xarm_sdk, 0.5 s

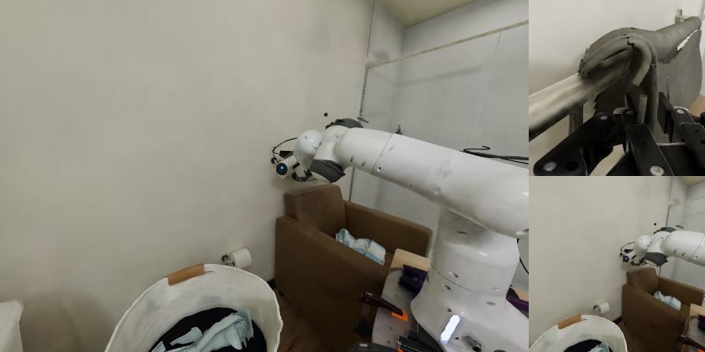R 761 -524 247, 33 -94 -8, -94 -33 0, 24. Camera 111 537 446, 65 -73 -22, -74 -67 1
arm.set_servo_cartesian([760.8, -523.6, 246.7, 178.9, -85.5, -69.7])
arm.set_gripper_position(227)

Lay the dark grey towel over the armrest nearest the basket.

arm.set_servo_cartesian([708.4, -496.5, 287.7, 179.0, -84.3, -76.8])
arm.set_gripper_position(0)
